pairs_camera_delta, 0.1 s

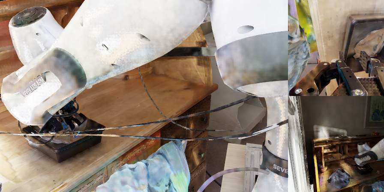R -180 82 889, 8 66 75, -76 -44 47, 34. Camera 715, 0 -91 -40

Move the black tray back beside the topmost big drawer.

position x=+8 y=+3 z=+17 rotation rx=-0.5 ry=+3.1 rz=-1.0 grip=-1
